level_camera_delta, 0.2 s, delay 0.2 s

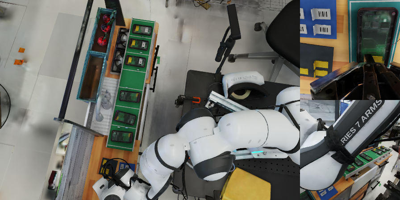R -195 1253 -144, -17 99 2, -6 1 -100, 1. Camera 1291, 0 97 25, 100 0 0

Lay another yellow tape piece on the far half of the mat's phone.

R501500501500499500515
